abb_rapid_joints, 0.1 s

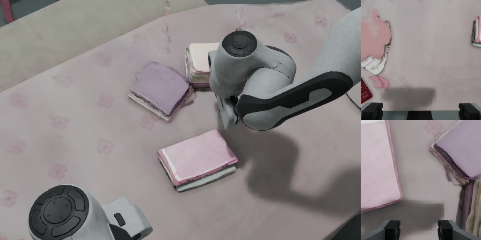R joints 7 22 12 -123 -20 150 13, 561 -137 139, 15 -5 -99, 91 -39 16, 39. L joints -1 -39 0 -159 -1 121 45, 329 322 308, 2 0 -100, -1 -100 0, 78. Camera 128 291 1019, 43 -30 -85, -56 -83 0
T_ROB_R: MoveAbsJ [6.9,21.9,12.3,-122.9,-20.2,150.2,13.2], vmax, fine, tool0;
T_ROB_R: g_MoveTo 39.2;
T_ROB_L: MoveAbsJ [-0.8,-39.3,-0.5,-159.1,-0.6,120.8,44.7], vmax, fine, tool0;
T_ROB_L: g_MoveTo 78.0;

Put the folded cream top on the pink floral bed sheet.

T_ROB_R: MoveAbsJ [4.5,24.9,8.9,-112.6,-20.1,144.4,11.9], vmax, fine, tool0;
T_ROB_R: g_MoveTo 38.9;
